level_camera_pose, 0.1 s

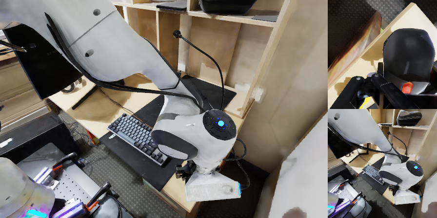R 98 566 278, -2 98 17, -100 0 -7, 67. Camera 643, -1 65 76, 100 1 0
R525641320498598517400500493067

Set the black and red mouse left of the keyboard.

R524641322498599517400500493027
